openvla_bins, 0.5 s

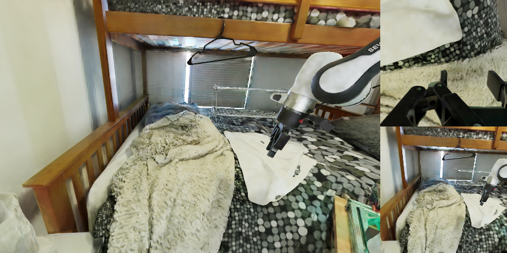R 296 92 611, -30 88 36, -35 25 -90, 55. Camera 480, 4 -94 -35

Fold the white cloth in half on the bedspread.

122 176 135 133 98 132 163
